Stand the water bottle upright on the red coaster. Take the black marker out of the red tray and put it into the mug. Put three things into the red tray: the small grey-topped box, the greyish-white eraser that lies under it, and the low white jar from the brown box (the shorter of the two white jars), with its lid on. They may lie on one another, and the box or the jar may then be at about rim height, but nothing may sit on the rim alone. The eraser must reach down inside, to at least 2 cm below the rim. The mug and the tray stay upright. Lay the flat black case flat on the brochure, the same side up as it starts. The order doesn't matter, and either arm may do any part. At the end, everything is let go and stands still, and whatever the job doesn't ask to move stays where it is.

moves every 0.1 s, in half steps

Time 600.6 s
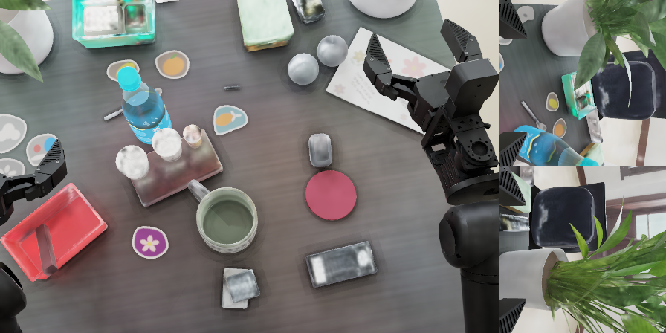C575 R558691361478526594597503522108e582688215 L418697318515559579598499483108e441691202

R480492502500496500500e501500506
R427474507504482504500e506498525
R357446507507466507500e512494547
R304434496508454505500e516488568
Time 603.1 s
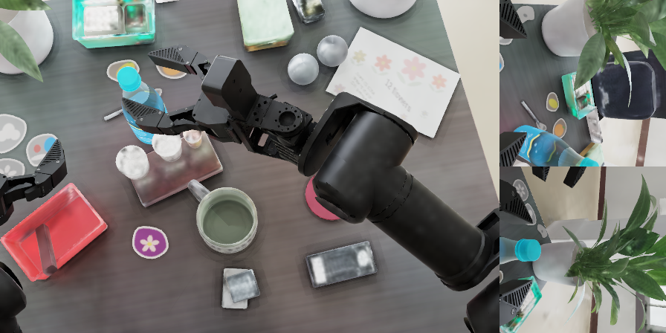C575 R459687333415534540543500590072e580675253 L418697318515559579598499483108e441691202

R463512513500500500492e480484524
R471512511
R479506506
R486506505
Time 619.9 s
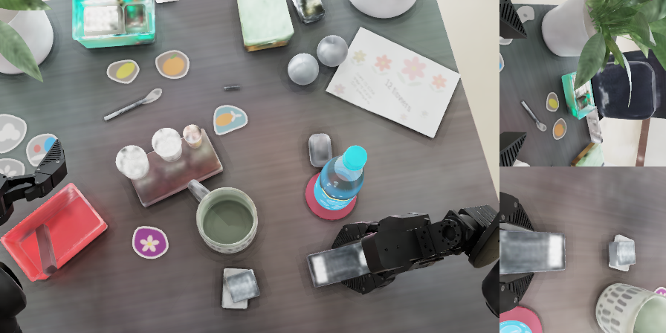C575 R538737272451587488477501597053e632658222 L418697318515559579598499483108e441691202

R502460502
R500470500
R500484500
R500494500
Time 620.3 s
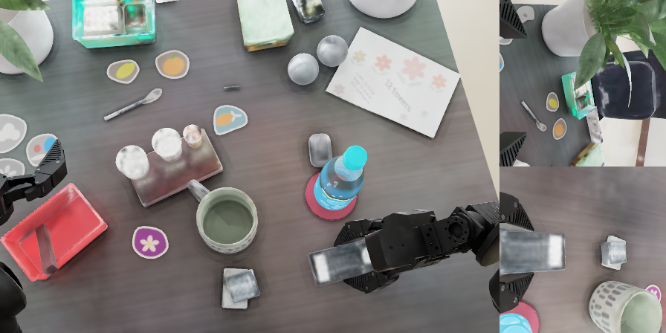C575 R538731272451587488476500597053e634656223 L418697318515559579598499483108e441691202

hold
hold
R517496510500504500490
R532492519500508500490
R551492531502512498490
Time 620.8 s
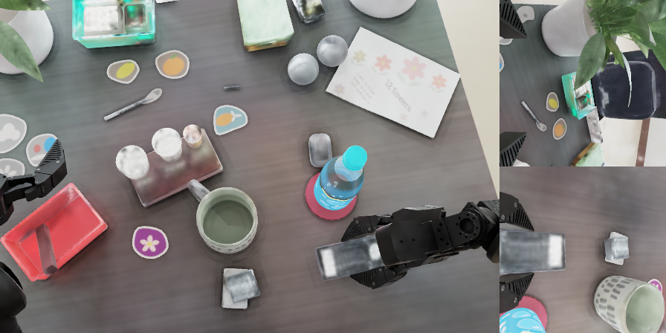C575 R542729275451586490480500598053e636653222 L418697318515559579598499483108e441691202

R561492536500512498490
R557496533500510498490
R557494535500512498490
R561492536500514500490
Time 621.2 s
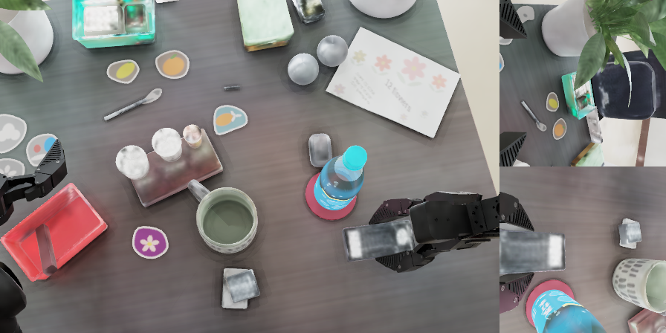C575 R553727282450586494488500599053e640646221 L418697318515559579598499483108e441691202

R566492542502514498490
R546498526500510498490
R539498532500510500490
R546496544498512500490
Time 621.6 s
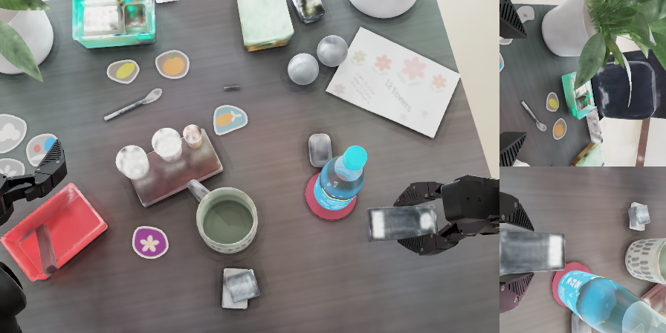C575 R563726289450586498496500600053e642641220 L418697318515559579598499483108e441691202

R555494555500516498490
R531494537502510500490
R524496540500508500490
R527498555500512500490
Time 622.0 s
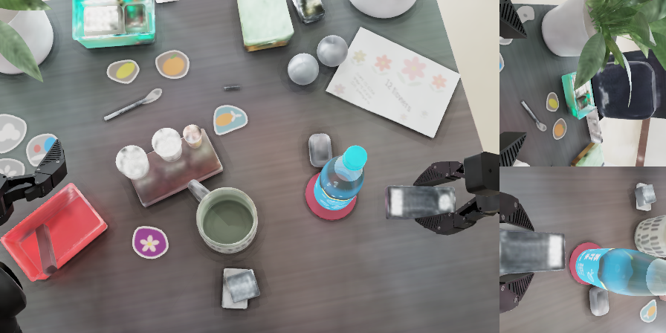C575 R570725298450587502504501600053e641642222 L418697318515559579598499483108e441691202

R530496571502516500490
R518498544500510500490
R514498547500508500490
R519500560500510500490
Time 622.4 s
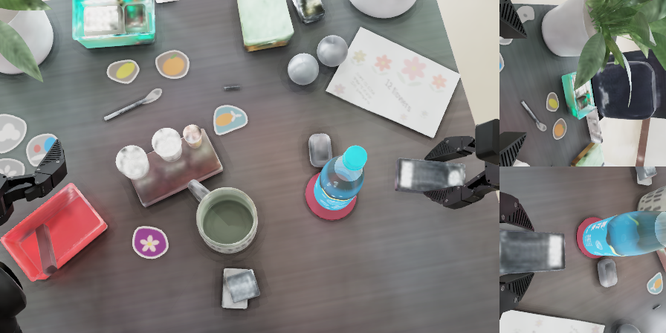C575 R575725308451587505512501599053e639646225 L418697318515559579598499483108e441691202

R521498574502514500490
R512498549502510500490
R503498551502510500490
R502504564500512500490
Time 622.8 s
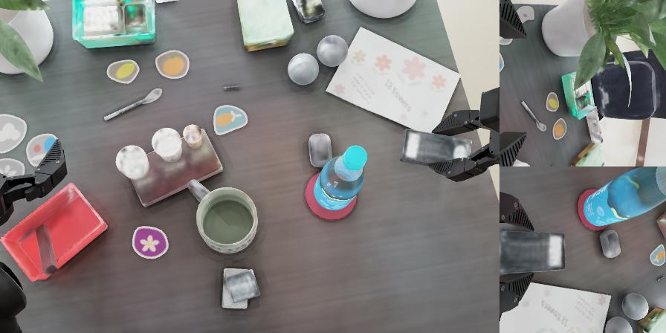C575 R577725320452587510520500598053e634651231 L418697318515559579598499483108e441691202

R499502576500514502490
R489502575500514502490
R481504575502514500490
R475504574502514500490
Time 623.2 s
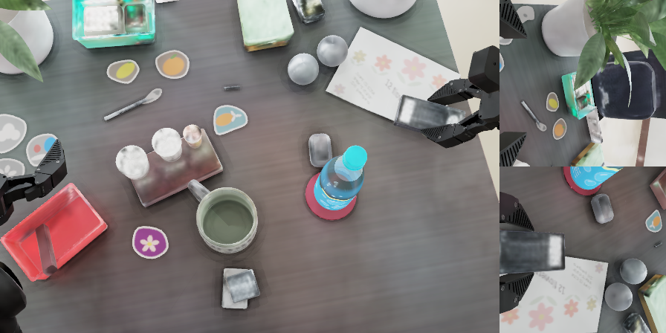C575 R576726335453587515530500595053e626657240 L418697318515559579598499483108e441691202

R484502547500508502490
R482502547500508502490
R479510558500512500490
R466510567502512500490
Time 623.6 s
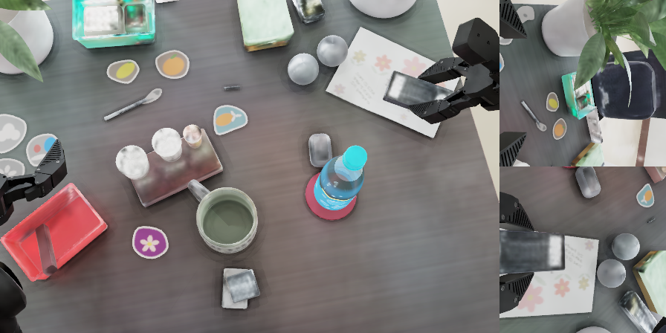C575 R572728346454587519538500593053e619659248 L418697318515559579598499483108e441691202

R478506542502508500490
R483512535500506500490
R488522539500508500490
R480520538500506502490
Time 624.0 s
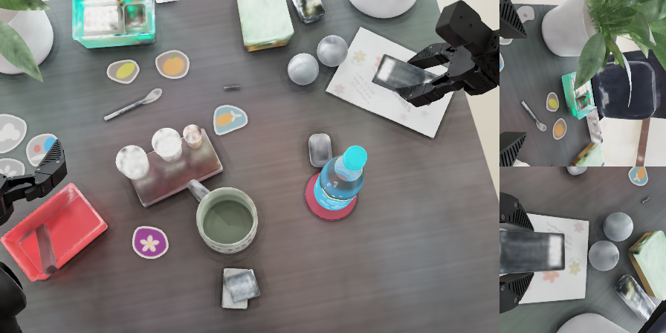C575 R569731354455587521542500591053e612661254 L418697318515559579598499483108e441691202

R488512523
R493516513500502500490
R495522510
R495522506
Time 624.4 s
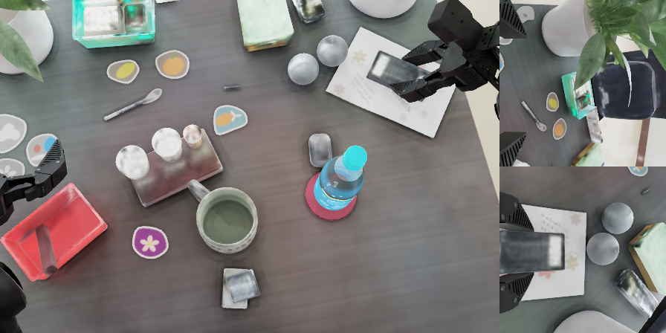C575 R568735357455586522544500590053e608661257 L418697318515559579598499483108e441691202

R495516506500502498490
R497514506
R496514504
R498516502
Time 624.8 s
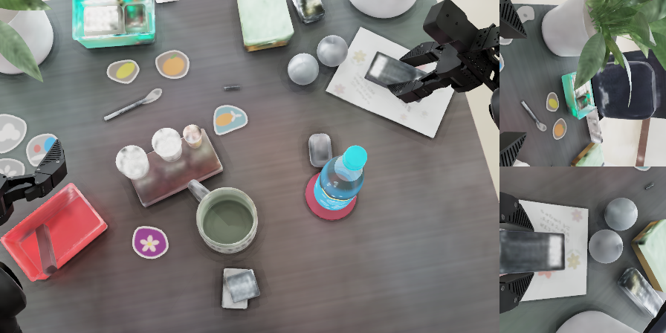C575 R567737357456587522545500589053e606662258 L418697318515559579598499483108e441691202

R498516502
R498512500
R498504500500500500516
R498500500500500500516
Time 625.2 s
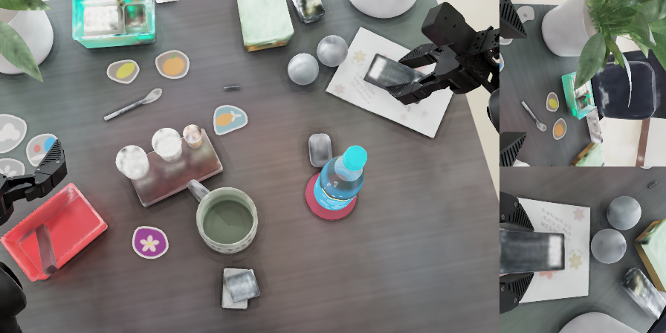C575 R567739357456587522545500589058e606662258 L418697318515559579598499483108e441691202

R498502500500500500514
R498502500500500500507
hold
hold
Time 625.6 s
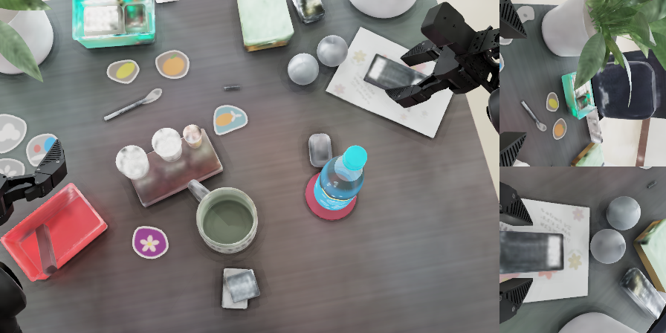C575 R567739357456587522545500589068e606662258 L418697318515559579598499483108e441691202

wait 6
R504490498
R511480495
R523462494
R529450493
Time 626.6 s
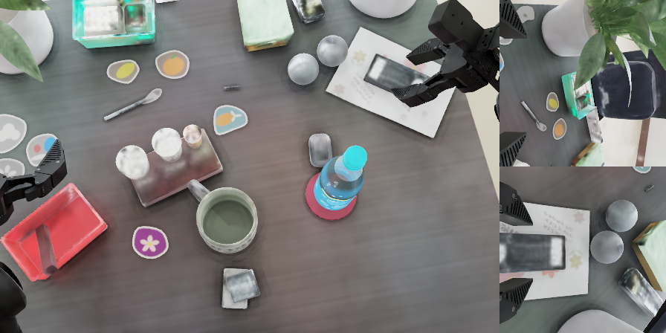C575 R570734356456587522545500589068e609661257 L418697318515559579598499483108e441691202

R537438495
R541432496
R544432500
R542436504
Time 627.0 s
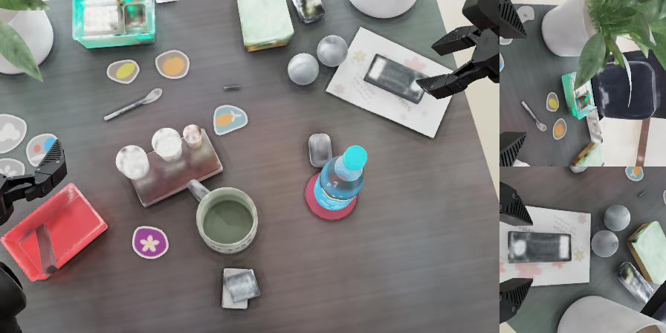C575 R577722355456587522545501590068e616657255 L418697318515559579598499483108e441691202

R533448507
R526460506
R512480503
R506490503
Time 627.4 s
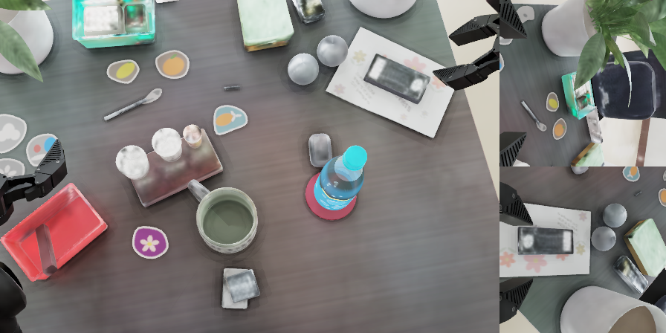C575 R581716356456587522545500589068e618654255 L418697318515559579598499483108e441691202

R500496500
R500496500
R502496500
R502496500
R502496500
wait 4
L498498500500502502500e498500498
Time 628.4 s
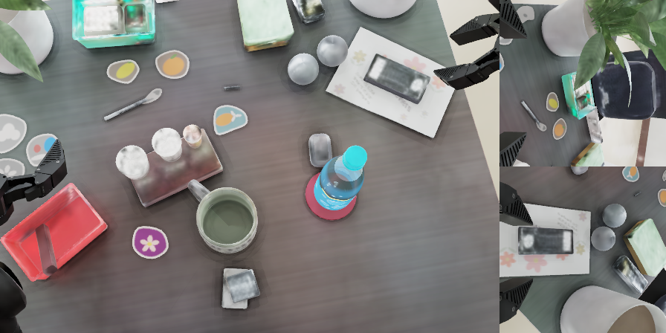C575 R582716356456587522545500589068e618654255 L418697318515559579598499482108e441691201

L494494497501504508500e491498493
L490486495505510516500e481496484
L489480491504516524500e472494477
L487476489503520532500e462490474
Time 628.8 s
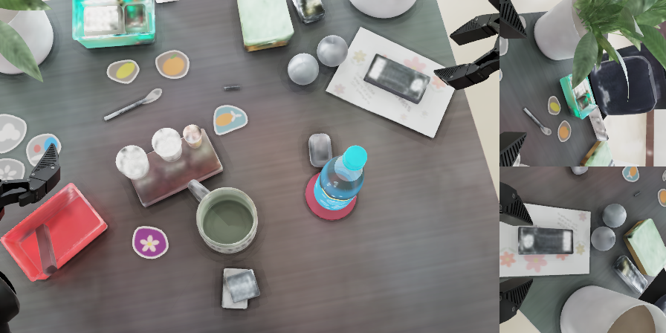C575 R582715356456587522545500589068e618654255 L416694317513559580596513474108e436690198

L493474485505526539500e455486468
L504476480502534544500e451482461
L508480475500540548500e445476461
L517484471499544552500e441470461
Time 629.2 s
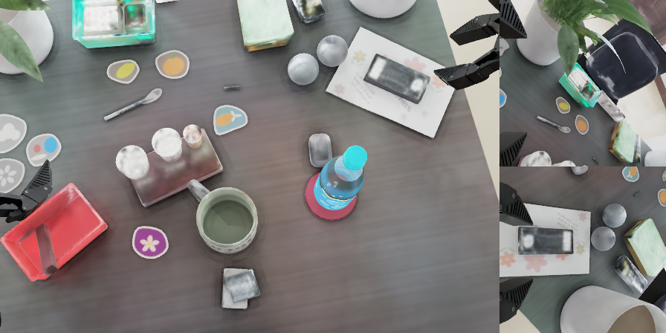C575 R582715356456587522545500589068e618654255 L417689314514561578580539455108e427687192

L524494462495548556500e440464458
L532504453491552557500e437458462
L535514447489556557500e437454466
L536526439485558559500e438450470
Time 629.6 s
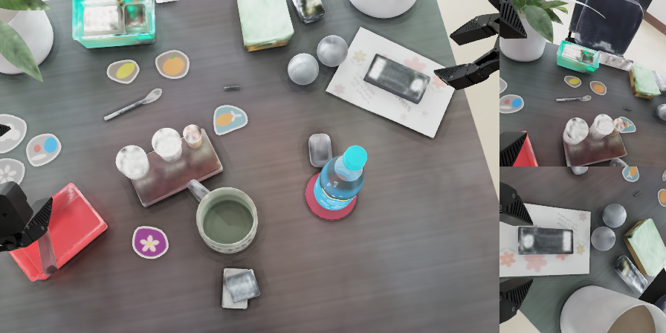C575 R582715356456587522545500589068e618654255 L424690304515573567528562427108e413677184

L530534430481560558500e440446476
L529540422479562558500e443444483
L517542419479560556500e447442485
L509542419477558554500e451442491
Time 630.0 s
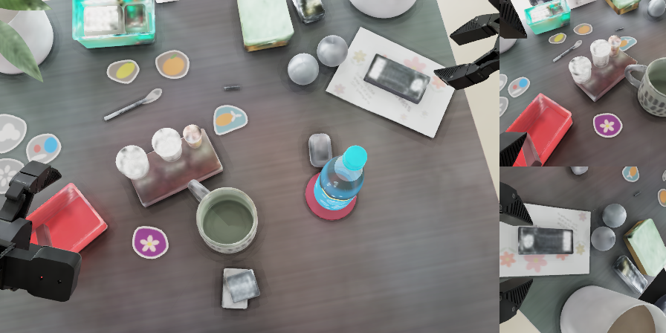C575 R582715356456587522545500589068e618654255 L430697290509585552474552419108e402667180

L497538419477556552500e456444498
L491534423478554548500e462448501
L484528430480548542500e467452505
L481522440482542539500e471458505
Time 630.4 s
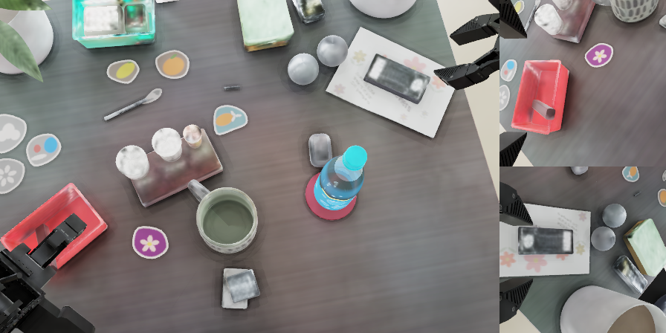C575 R582715356456587522545500589068e618654255 L428705273493593536427520434108e394655181

L478516450483538533500e477464508
L484512460486530525500e481472508
L484508472490522519500e488478505
L492504481495514512500e494488501
